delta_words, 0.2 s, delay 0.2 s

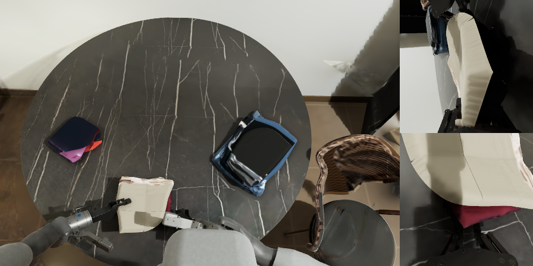R -81 1212 282, -65 67 36, 24 -28 93, 16. L -249 1174 322, 80 38 46, -28 92 -27, 33. Camera 1240, 2 88 47, 100 -2 0

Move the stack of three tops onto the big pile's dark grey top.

R left 2 down 1 near 3 cw 5 tipleft 2 open 1 L right 0 close 6
